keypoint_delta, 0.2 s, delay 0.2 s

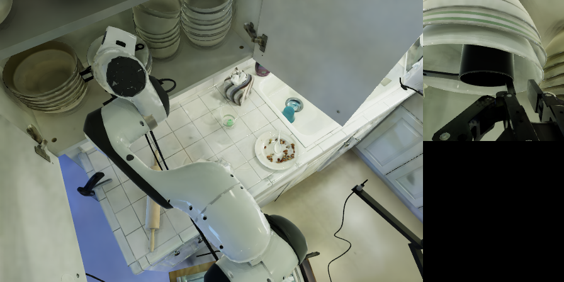R -311 584 537, -46 60 65, -81 0 -58, 18. Camera 1201, 0 89 45, 100 0 0

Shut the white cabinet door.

R548460428499489510492489505
